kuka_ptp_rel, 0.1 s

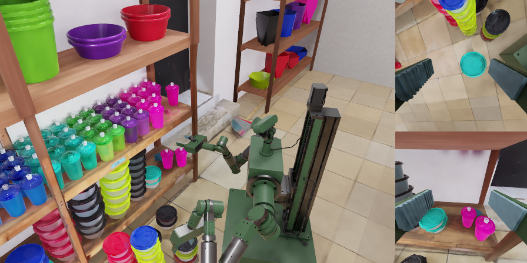R joints 122 -85 -110 -128 -33 88 24, 598 -333 356, 91 -37 -15, -38 -93 1, 86. L joints -145 -33 112 -143 -92 122 -27, 416 469 385, 28 -2 -96, -66 -73 -18, 86. Torso joints 182. Base. Head -33 28. Camera 212 1239 1535, 15 -81 -56, -98 -18 0

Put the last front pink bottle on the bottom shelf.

R: PTP_REL {A1 3.02, A2 -1.88, A3 1.86, A4 -0.30, A5 2.49, A6 1.55, A7 -3.94}
